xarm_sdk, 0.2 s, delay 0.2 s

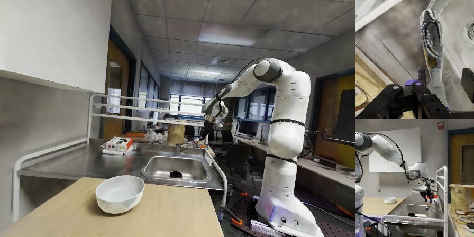R 489 -282 172, 31 1 -95, 0 100 1, 46. Camera 90 731 383, 54 -84 -5, -83 -54 9
arm.set_servo_cartesian([488.7, -282.5, 172.2, 179.4, 18.2, 179.8])
arm.set_gripper_position(440)

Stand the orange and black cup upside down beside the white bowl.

arm.set_servo_cartesian([505.3, -212.2, 173.1, 176.0, 10.4, 158.1])
arm.set_gripper_position(444)
